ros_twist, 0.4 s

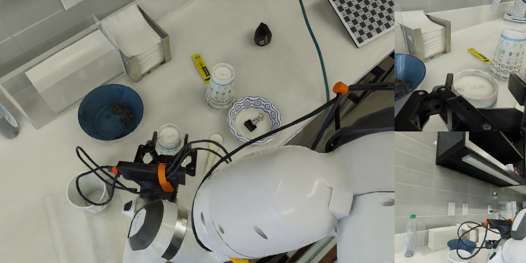R 488 47 122, 68 -70 -21, -71 -70 3, 73. Camera 165 233 882, 34 -29 -89, -64 -77 0

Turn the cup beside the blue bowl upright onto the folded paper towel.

twist: {linear: {x: 0.015, y: -0.014, z: -0.048}, angular: {x: 0.00, y: 0.01, z: 0.01}}
gripper: {position: 0.073}
